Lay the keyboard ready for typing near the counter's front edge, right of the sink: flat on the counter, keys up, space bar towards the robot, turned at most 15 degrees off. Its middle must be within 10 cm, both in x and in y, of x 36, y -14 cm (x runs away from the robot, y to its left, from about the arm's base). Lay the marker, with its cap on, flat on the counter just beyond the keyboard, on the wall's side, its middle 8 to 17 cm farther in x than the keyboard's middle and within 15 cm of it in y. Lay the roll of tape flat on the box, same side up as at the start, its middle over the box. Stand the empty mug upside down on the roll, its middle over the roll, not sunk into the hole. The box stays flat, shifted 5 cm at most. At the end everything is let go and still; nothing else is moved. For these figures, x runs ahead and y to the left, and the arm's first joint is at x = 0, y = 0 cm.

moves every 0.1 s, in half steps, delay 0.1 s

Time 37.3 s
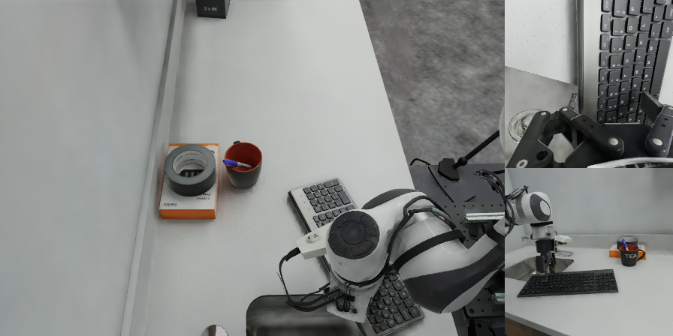C553 R557714331525596512587472541083e630578356

R533492509496488504500
R508486497496492504500
R497454492496492504500
R493424491496494504500
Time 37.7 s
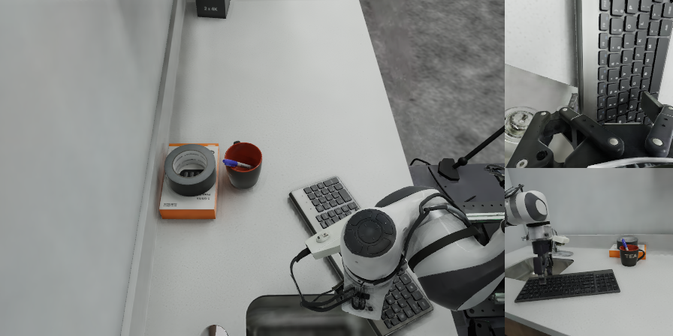C553 R561713332524596512585473544083e635576356

R495430492496494502500
R501446494496494502500
R508472495496494500500
R512490495496496498500
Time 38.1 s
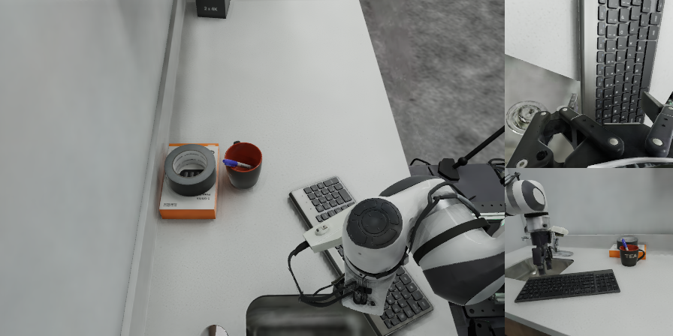C553 R559704332522597513586474545083e638575357

R512498495496496498500
R512498495496496498500
R510498495
R510498497
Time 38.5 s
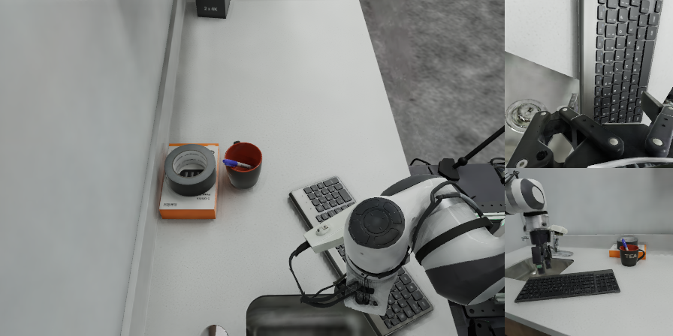C553 R559704331523597513585474546083e639575357

R508498499
R506498501
R504498502
hold
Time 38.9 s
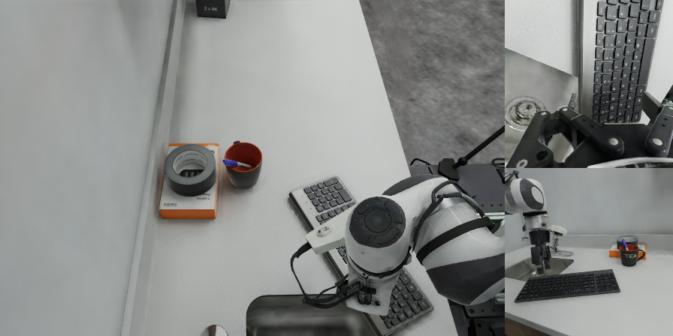C553 R560704331523597512584474547083e640575357

hold
hold
hold
hold
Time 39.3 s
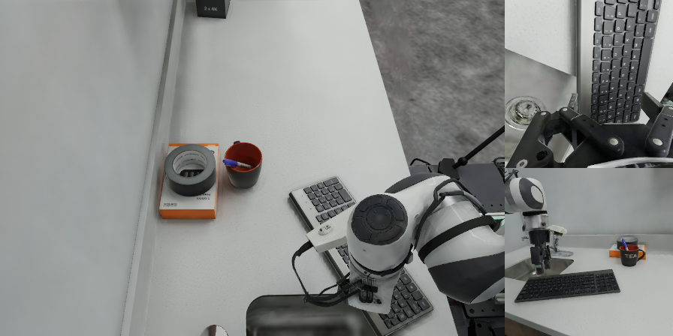C553 R560703331523597512584474547083e640575357

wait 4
R501502494503514508500
R505504489504528516500
R509504485506542522500
R514502483506548525500
R516498482506550525500
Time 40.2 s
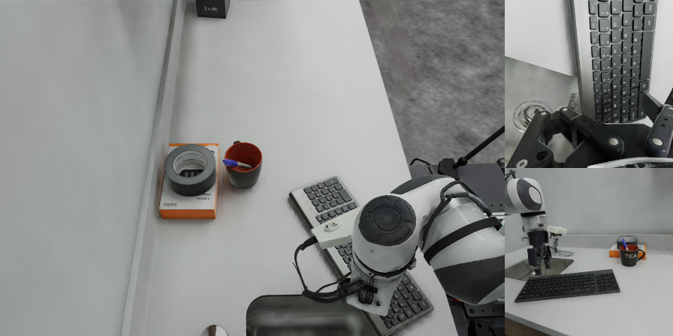C553 R561704330519598511591478536083e642574357

R518498482507550527500
R516496482507550527500
R517498484507550527500
R515498485507550527500
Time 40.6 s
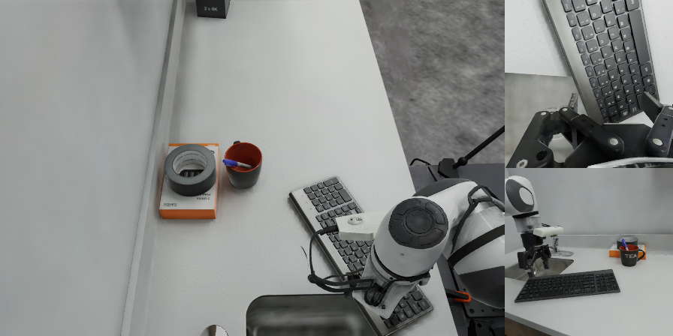C553 R563704327511599509599488511083e648573358

R513498487507550529500
R513498489507550529500
R513498489505550530500
R513496489503550528500
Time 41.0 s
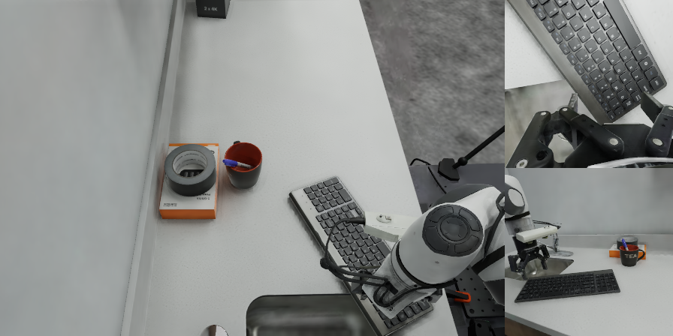C553 R565705324501600509599500485083e653572358

R511496489501548528500
R509496489499548528500
R509496489499548530500
R509496491497550528500
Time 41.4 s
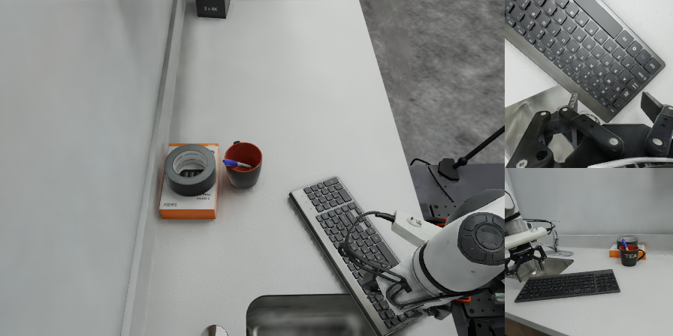C553 R567705321492599509591511461083e658572358

R509496491495550529500
R507496491493548529500
R507496491493548529500
R507496489493546529500
